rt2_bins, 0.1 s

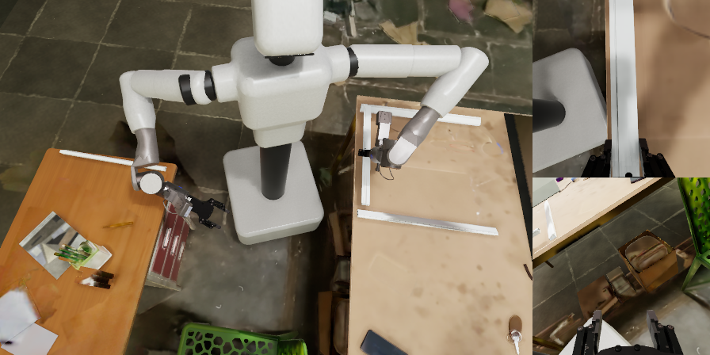R 273 -259 78, 50 75 -44, 65 -66 -39, 53. L 136 321 60, -45 15 -88, 35 94 -1, 31. Camera 616 -180 1151, -39 9 -92, 22 98 0

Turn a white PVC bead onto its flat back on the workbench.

0 128 128 128 128 128 128 60 128 128 126 128 128 128 255
